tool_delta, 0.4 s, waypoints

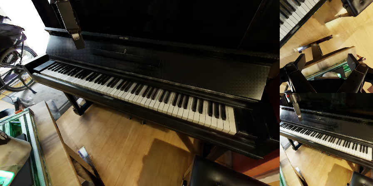R -187 153 363, 10 97 -24, 38 -26 -89, 88. Camera 476, -4 70 71, 100 5 0

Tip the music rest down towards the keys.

R513468513512502514500
